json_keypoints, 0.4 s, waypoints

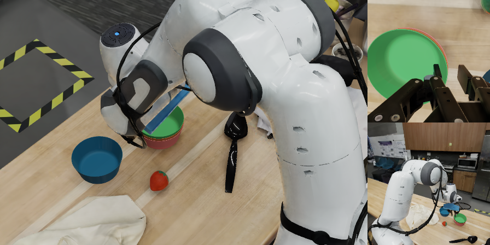R 550 -162 75, 0 -16 -99, -1 99 -16, 29. Camera -100 472 1157, 42 -50 -76, -77 -64 0
{"arm": {"points": [550.1, -143.1, 193.6, 549.9, -186.2, 78.9, 549.3, -137.4, 71.2]}}

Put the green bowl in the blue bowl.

{"arm": {"points": [556.0, -142.5, 189.3, 555.8, -187.7, 75.4, 555.5, -138.8, 66.8]}}
